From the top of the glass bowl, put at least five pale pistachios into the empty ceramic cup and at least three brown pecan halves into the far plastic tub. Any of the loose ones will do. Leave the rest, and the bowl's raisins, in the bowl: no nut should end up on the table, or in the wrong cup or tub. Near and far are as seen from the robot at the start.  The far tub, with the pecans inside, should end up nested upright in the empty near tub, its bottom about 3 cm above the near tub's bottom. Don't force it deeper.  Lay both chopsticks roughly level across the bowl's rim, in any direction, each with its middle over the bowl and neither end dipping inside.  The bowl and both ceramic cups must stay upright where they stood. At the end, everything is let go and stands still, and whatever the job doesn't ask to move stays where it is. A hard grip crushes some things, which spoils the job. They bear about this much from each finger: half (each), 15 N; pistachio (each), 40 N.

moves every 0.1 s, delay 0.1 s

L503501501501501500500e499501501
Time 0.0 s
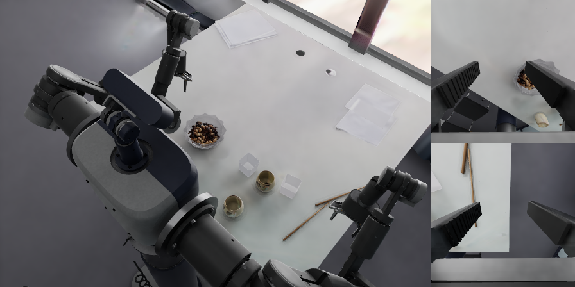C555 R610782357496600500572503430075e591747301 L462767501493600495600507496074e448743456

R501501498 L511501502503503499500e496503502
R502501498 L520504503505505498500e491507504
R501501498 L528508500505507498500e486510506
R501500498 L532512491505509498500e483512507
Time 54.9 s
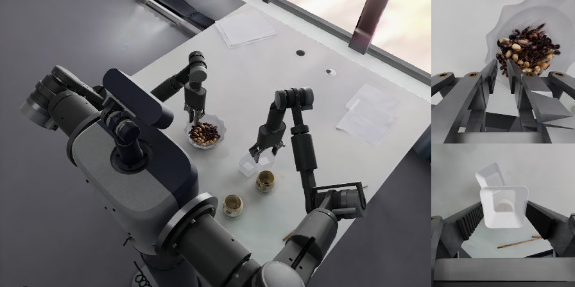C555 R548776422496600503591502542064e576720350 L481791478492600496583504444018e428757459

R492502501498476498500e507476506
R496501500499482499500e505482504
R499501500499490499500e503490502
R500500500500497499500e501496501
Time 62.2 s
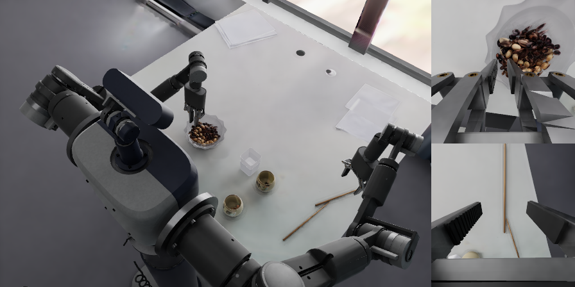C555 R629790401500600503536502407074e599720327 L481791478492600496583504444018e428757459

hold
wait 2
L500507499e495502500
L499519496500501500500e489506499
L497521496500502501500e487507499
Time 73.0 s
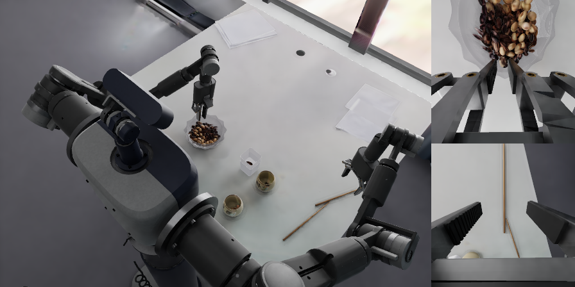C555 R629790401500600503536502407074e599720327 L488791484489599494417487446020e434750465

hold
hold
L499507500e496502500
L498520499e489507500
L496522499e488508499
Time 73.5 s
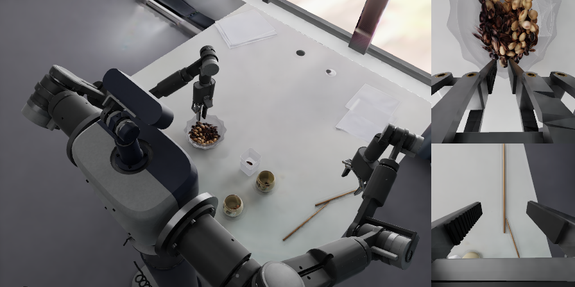C555 R629790401500600503536502407074e599720327 L488794485490599494417488445020e433751465

L496512499e494504499
L499503499
hold
hold
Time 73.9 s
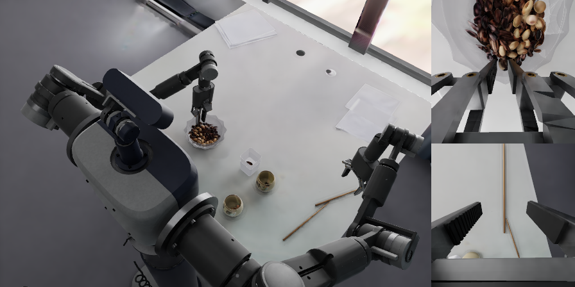C555 R629790401500600503536502407074e599720327 L487797484489599494417488445020e430752464

hold
L499501500
L499502500
L499502499
hold
L500502500
L500502500
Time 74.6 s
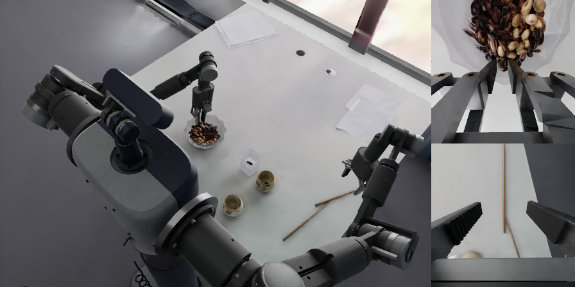C555 R629790401500600503536502407074e599720327 L487798484489599493417488446020e430753464

L500502500
L500502500
L499502500
L499502499
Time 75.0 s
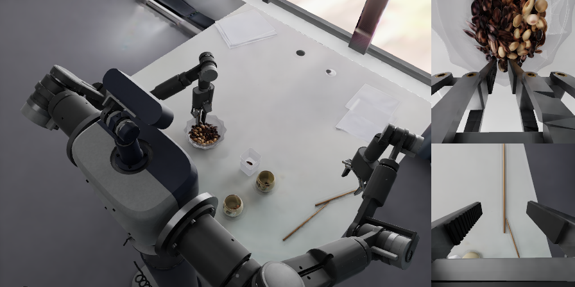C555 R629790401500600503536502407074e599720327 L487799484489599493417488446020e429753464

L500502499
L500502500e498498505
Le497498505
L499501501
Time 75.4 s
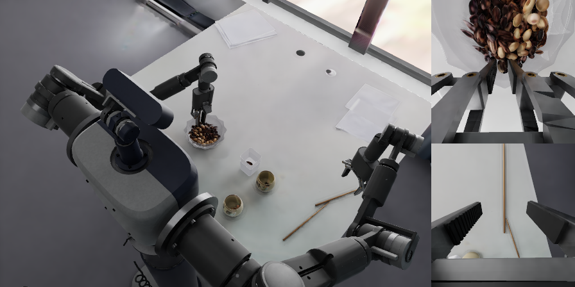C555 R629790401500600503536502407074e599720327 L486800484489599494417487446020e429753465

L500502500
hold
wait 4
L500501500500500500491
L499501500500500500491
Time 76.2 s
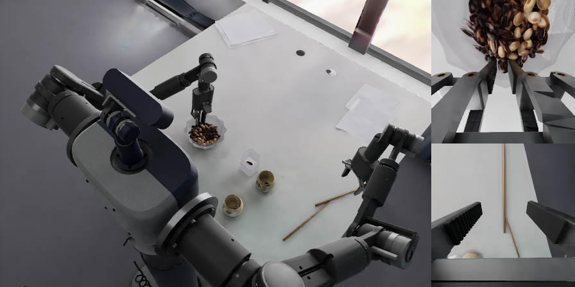C555 R629790401500600503536502407074e599720327 L486800484489599494417488446019e428753465

L499500500500500500493
hold
hold
hold
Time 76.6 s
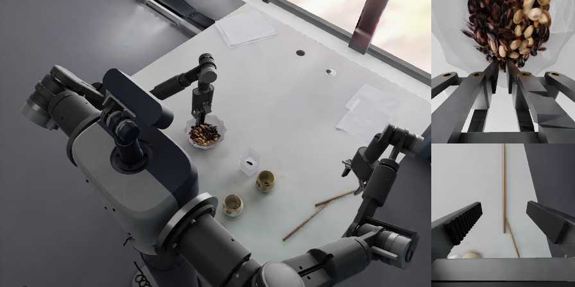C555 R629790401500600503536502407074e599720327 L486800484489599494417488445013e428753465

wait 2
L501495500
L501490501
L503481502
L504475502
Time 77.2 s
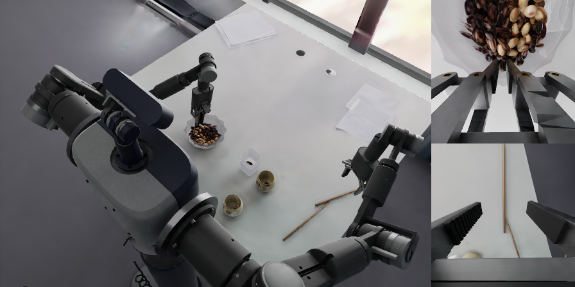C555 R629790401500600503536502407074e599720327 L485797484488599494417486446013e430752465

L507478498
L509483494
L507491495
L503497499
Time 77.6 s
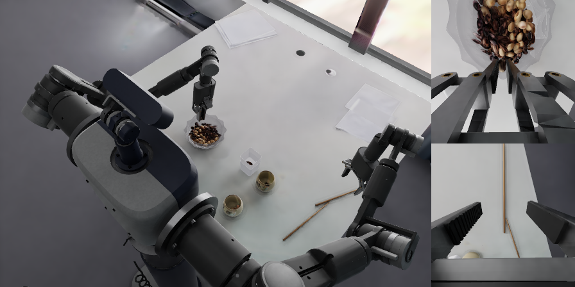C555 R629790401500600503536502407074e599720327 L488790483488599494417487446013e433749466

hold
hold
L505499497500503500500e504498500
L519497489499511498500e511494499
L536494477498521496500e519489498
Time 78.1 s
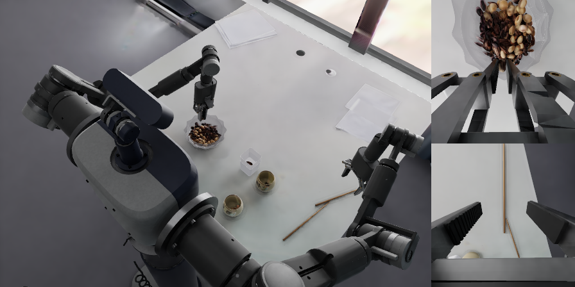C555 R629790401500600503536502407074e599720327 L490790482489599494415487449013e436748466

L548491465498529495500e527484496
L556488456499535494500e532479494
L558486449499539494500e535475492
L556485444500541494500e537472490
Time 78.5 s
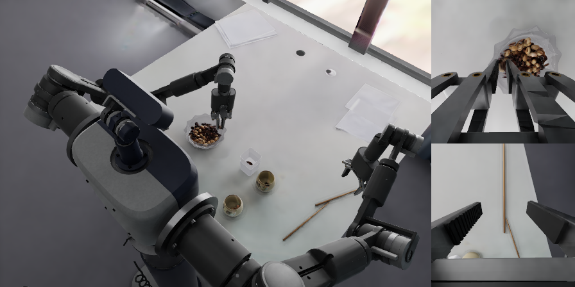C555 R629790401500600503536502407074e599720327 L514786463495600494400495502013e448740463

L551485443501540495500e536471488
L543486445502538496500e533470487
L536487451502534496500e528472487
L527490460503528497500e523476488
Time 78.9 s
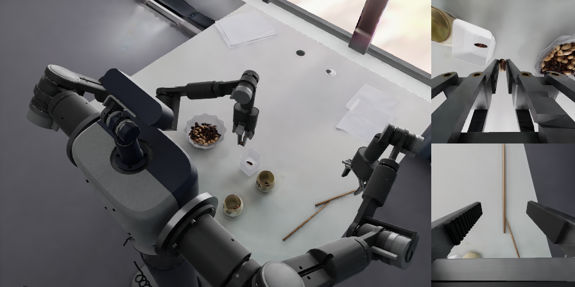C555 R629790401500600503536502407074e599720327 L533781440499600497418501557013e461729458

L519492469503521498500e517481490
L510495482502512499500e510488494
L504498494501504500500e504496497
hold
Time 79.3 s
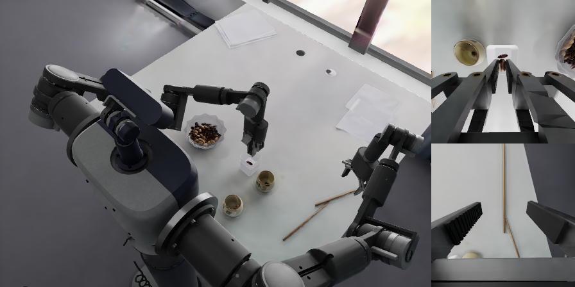C555 R629790401500600503536502407074e599720327 L538779431500600500431500573013e466723455

hold
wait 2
L501512500e496506500
L500536500e491517499
L498541500e489519499
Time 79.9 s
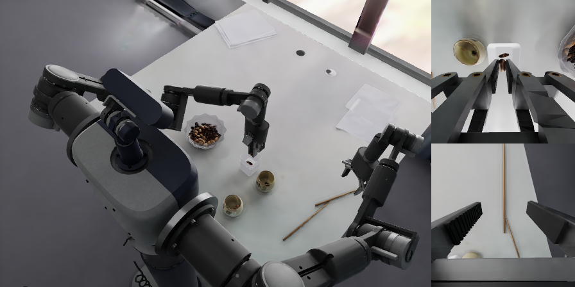C555 R629790401500600503536502407074e599720327 L539782431501600500432501573013e466724455

L496523500e494511500
L497506500
hold
hold
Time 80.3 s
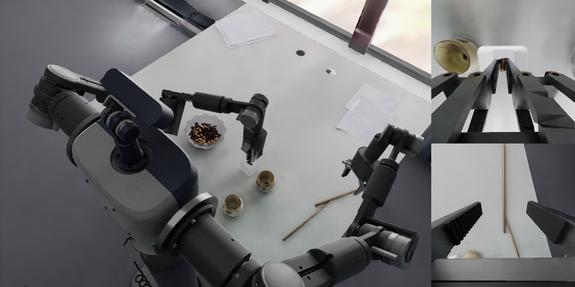C555 R629790401500600503536502407074e599720327 L538791431500600500431500573013e464728454

hold
L500499501500500500514
L500498501500500500514
L500493501500500500511
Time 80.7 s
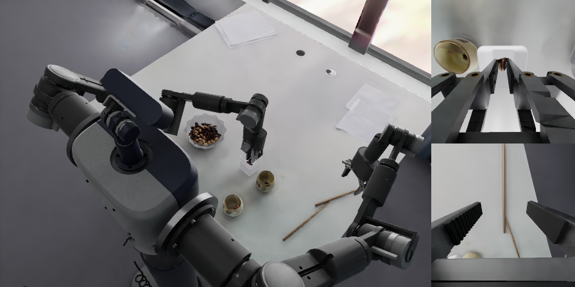C555 R629790401500600503536502407074e599720327 L538791431500600500431500573023e464728455

L500488500
L501483500
L501480500
L501474500
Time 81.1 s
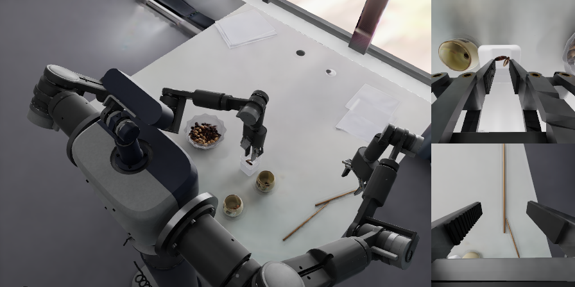C555 R629790401500600503536502407074e599720327 L537786432500600501432499573025e465726455

L501471500
L502482500
L502495500
hold
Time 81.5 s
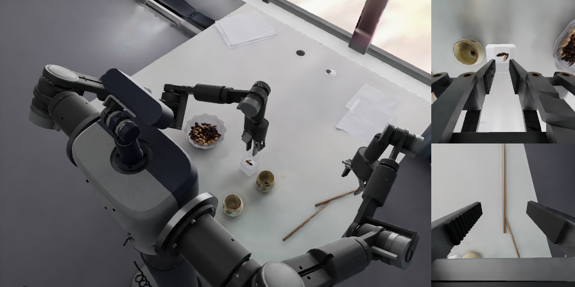C555 R629790401500600503536502407074e599720327 L538777432500600501432499573025e467722456

hold
L497501504499501500500e496505502
L490504517498503499500e488516506
L480510534498505499500e476529510
L468516550498506499500e466539512
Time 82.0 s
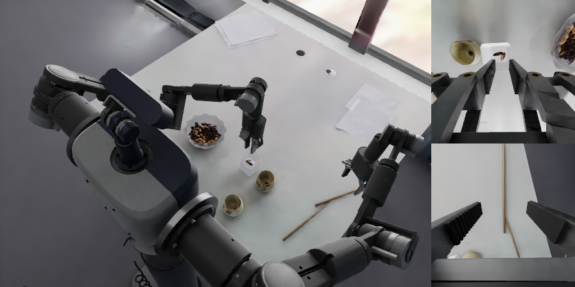C555 R629790401500600503536502407074e599720327 L535778437501600499435501576025e463726457

L455521561498505499500e456545512
L442525567499503500500e450546510
L433526567501502501500e448542506
L432523559502500502500e452535503
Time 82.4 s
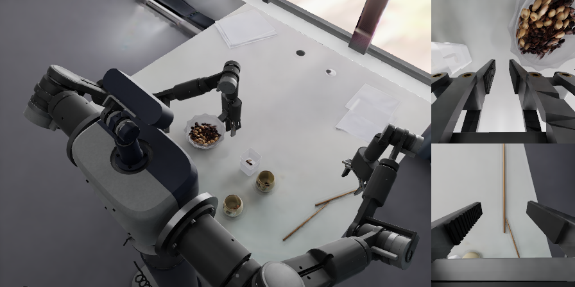C555 R629790401500600503536502407074e599720327 L512787467502600499443502582025e445744461

L441518544501499503500e461526501
L462511526e476515500
L485504510e490506500
L497501502
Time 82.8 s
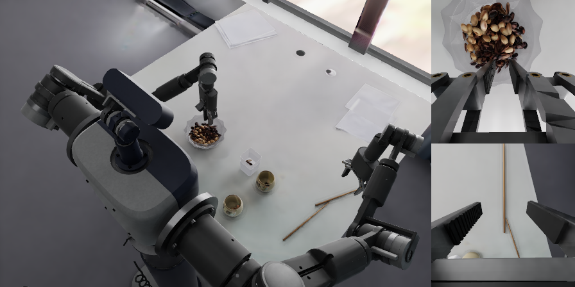C555 R629790401500600503536502407074e599720327 L495791480499600500443499582025e433752462

hold
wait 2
L500507500501497500500e496503499
L499521501501491500500e489507499
L497524501500490501500e487508499
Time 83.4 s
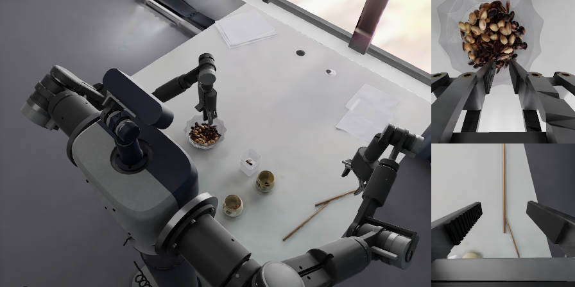C555 R629790401500600503536502407074e599720327 L496795480501600501437500578025e431753462

L496513500500496501500e493504500
L498503500
hold
hold
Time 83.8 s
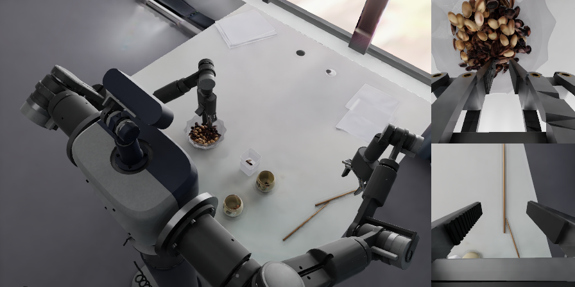C555 R629790401500600503536502407074e599720327 L494798480499600501434499575025e429755462

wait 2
L501501499500499500508
L501502499500499500508
L500502499500500500506
L500502499
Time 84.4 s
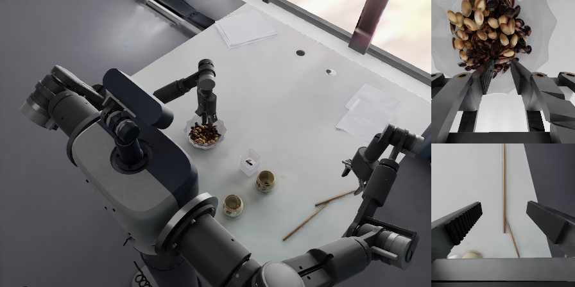C555 R629790401500600503536502407074e599720327 L494799480499600501434499575031e429755462

hold
L500502500
L500502500
L500502500
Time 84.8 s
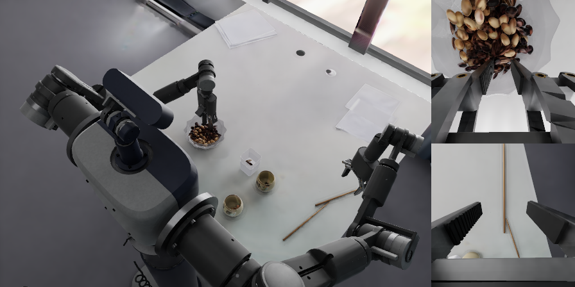C555 R629790401500600503536502407074e599720327 L495799480500600501434499575031e428755461

hold
L500502500
L500502500
L500502500
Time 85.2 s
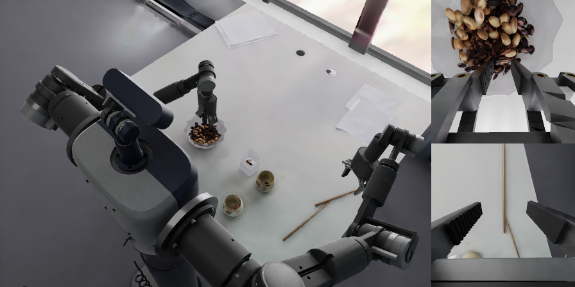C555 R629790401500600503536502407074e599720327 L495800480500600501434499575031e428755462

L500502500e497499505
Le497499505
L499501501
L500502500
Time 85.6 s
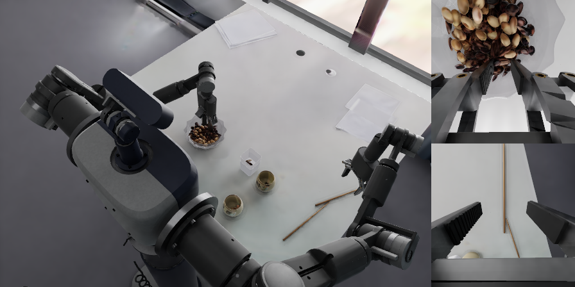C555 R629790401500600503536502407074e599720327 L495801480499600501434499575031e427755462

hold
L500501500
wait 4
L500500500500500500493
L500500500500500500493
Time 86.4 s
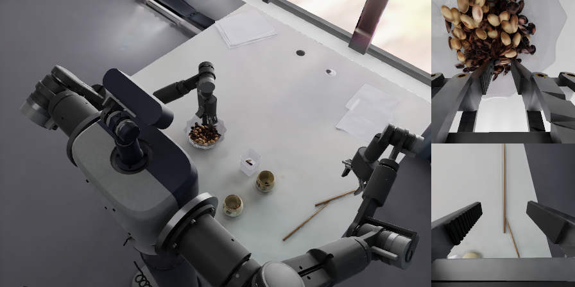C555 R629790401500600503536502407074e599720327 L495801480500600501434499575030e427755462

L500500500500500500494
hold
hold
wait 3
L500495500
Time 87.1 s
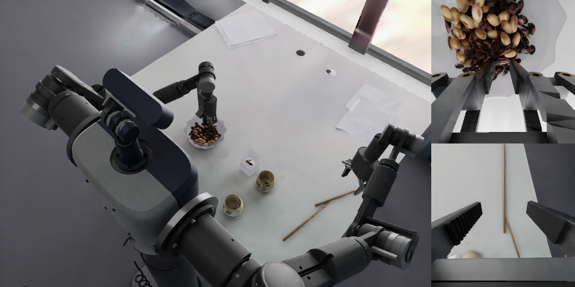C555 R629790401500600503536502407074e599720327 L495801480500600501434499575026e427755462

L500490500
L501480501
L501470501
L506474497
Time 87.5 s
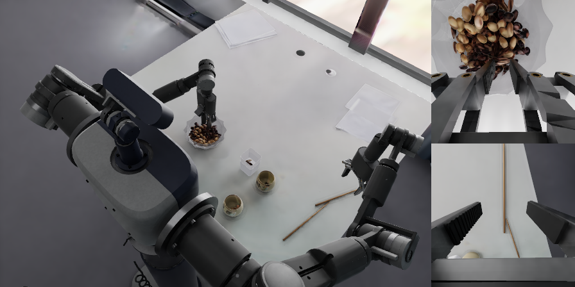C555 R629790401500600503536502407074e599720327 L493794480498600501434498575026e430754463

L510482493
L506491495
L502498498
hold
